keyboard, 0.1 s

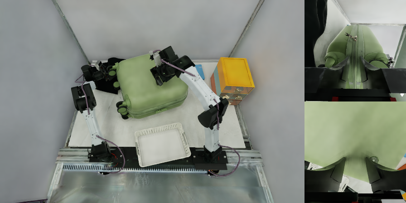R 32 699 541, -40 80 45, 74 0 67, 57. L -288 832 718, 85 5 52, 4 -100 2, 27. Camera 956, -3 87 49, 100 3 0

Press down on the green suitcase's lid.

R> d2 f8 s2 k1 l1 L> d2 r2 w10 e1 l1
